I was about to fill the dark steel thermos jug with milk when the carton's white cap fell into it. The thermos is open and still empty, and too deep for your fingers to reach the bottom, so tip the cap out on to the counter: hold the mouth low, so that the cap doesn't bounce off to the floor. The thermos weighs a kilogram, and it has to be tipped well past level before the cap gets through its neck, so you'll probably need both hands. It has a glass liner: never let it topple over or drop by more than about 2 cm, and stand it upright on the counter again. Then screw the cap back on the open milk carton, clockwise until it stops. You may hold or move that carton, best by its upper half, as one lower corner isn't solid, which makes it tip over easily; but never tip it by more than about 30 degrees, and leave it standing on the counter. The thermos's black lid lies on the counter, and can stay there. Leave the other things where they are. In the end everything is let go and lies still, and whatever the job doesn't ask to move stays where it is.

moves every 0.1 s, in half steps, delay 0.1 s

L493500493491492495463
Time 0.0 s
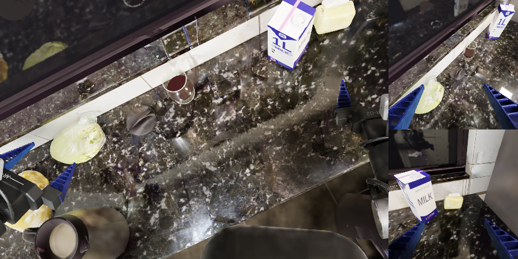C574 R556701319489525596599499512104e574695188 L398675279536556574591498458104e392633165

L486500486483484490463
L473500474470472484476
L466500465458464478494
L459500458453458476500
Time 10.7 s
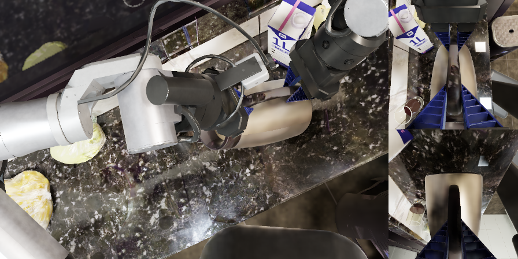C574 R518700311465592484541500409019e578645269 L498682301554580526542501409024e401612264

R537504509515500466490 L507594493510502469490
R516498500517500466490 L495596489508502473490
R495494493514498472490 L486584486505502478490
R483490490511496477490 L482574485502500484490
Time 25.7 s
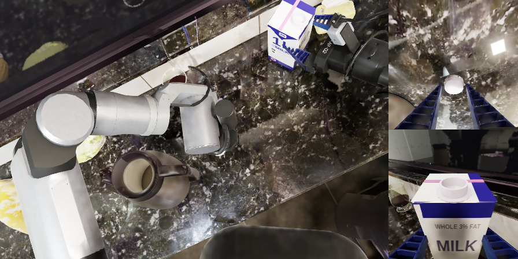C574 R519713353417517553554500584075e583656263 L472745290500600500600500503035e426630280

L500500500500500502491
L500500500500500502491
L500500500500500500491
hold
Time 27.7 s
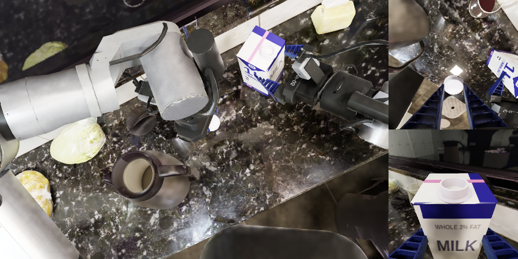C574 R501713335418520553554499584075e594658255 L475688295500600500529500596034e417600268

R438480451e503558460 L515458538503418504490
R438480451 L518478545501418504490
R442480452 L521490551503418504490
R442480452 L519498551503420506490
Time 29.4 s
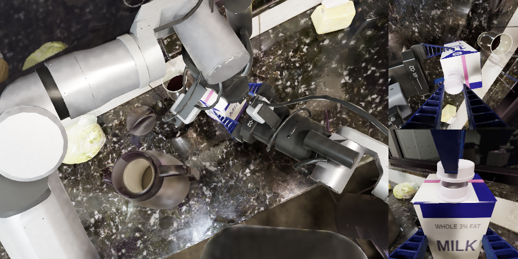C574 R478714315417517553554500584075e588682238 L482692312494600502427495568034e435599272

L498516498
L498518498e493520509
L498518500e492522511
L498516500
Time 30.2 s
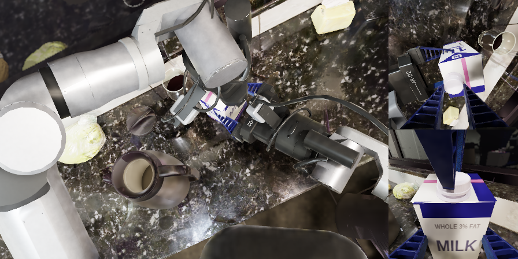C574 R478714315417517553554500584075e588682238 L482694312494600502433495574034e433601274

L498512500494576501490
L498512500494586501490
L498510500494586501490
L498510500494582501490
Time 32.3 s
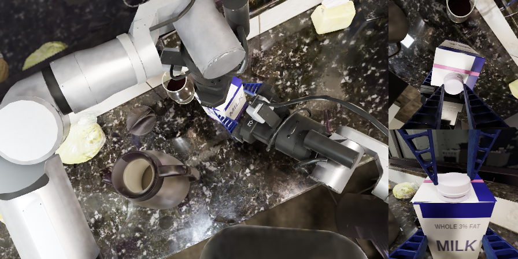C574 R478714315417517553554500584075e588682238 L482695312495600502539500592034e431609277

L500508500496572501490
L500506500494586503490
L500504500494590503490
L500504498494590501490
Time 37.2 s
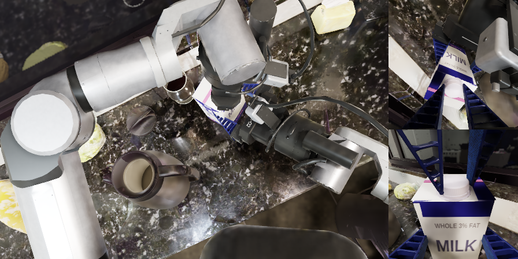C574 R478714315417517553553500585075e588682238 L483696312494600502491501400037e434615279

L502500498498500498516
L506500499
L504500499
L504498499
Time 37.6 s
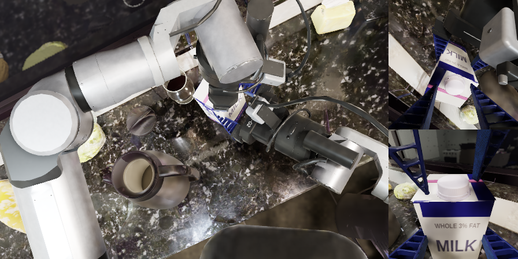C574 R478714315417517553553500585075e588682238 L482696312493600501491501400058e434615279

hold
L502482500
L502464500
L504438503
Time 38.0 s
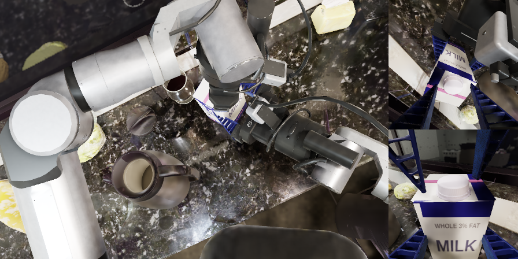C574 R478714315417517553553500585075e588682238 L482694311494600501491500400058e434614279

L506422501
L506430503
L504446503
L500472502e505476491
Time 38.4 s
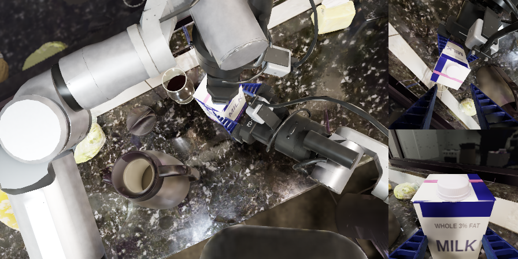C574 R478714315417517553554500584075e588682238 L483681311494600501491500400058e435608277

L500490502e503482492
L497498504
hold
hold
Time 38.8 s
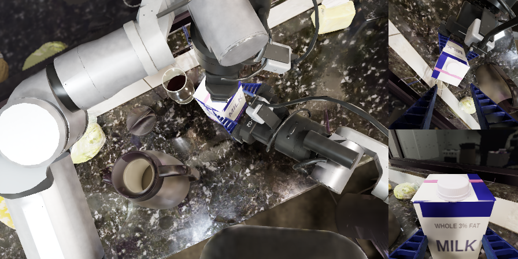C574 R478714315417517553554500584075e588682238 L483679312494600501491501400058e436606276

hold
hold
R500500500500500500529
R500500500500500500529
R498498498500500500520
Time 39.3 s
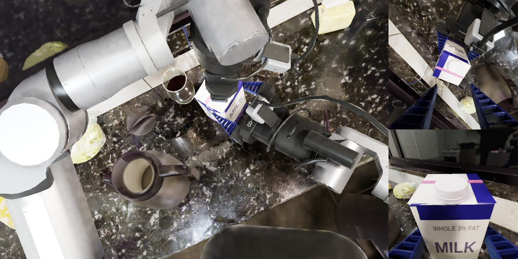C574 R478714315417517553554500584099e588682238 L483679312494600501491501400058e436606276

R498498498
R496498497
R496498497
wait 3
R518496488
R535492476
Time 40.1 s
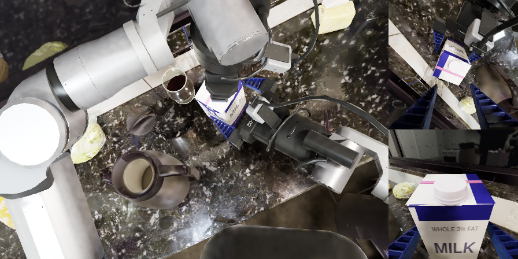C574 R479714314417517553554500584102e589681237 L483679312494600501491501400058e436606276

R562488462
R577482452
R568486459
R549490468
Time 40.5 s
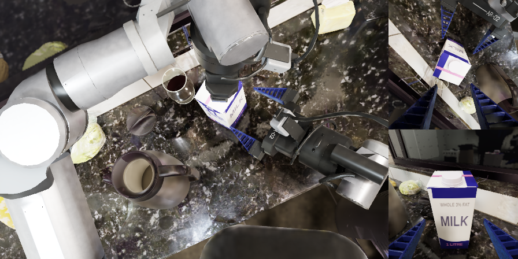C574 R493711306417517553554499584102e600676230 L483679312494600501491501400058e436606276

R524494483
R509500495
hold
hold
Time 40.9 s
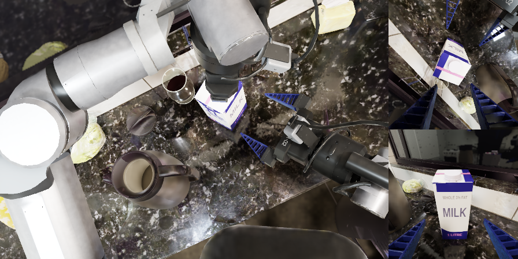C574 R496710304417517553554500584102e604673227 L483679312494600501491501400058e436606276

hold
hold
hold
hold
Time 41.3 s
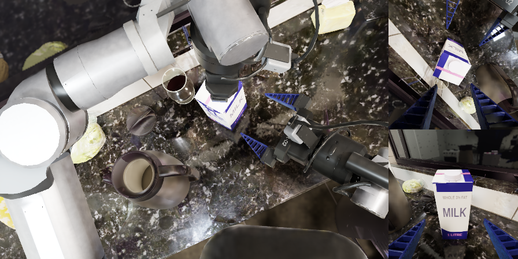C574 R496710304417517553554500584102e604673227 L483679312494600501491501400058e436606276

hold
hold
hold
hold
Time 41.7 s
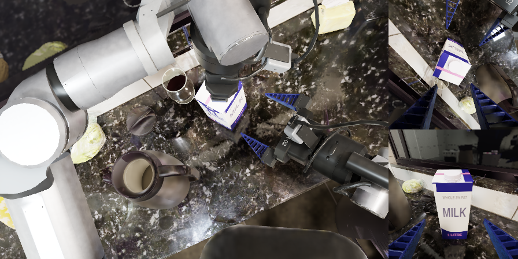C574 R496710304417517553554500584102e604673227 L483679312494600501491501400058e436606276

hold
hold
hold
hold
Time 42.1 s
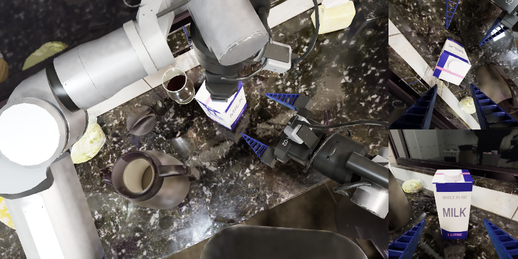C574 R496710304417517553554500584102e604673227 L483679312494600501491501400058e436606276

done
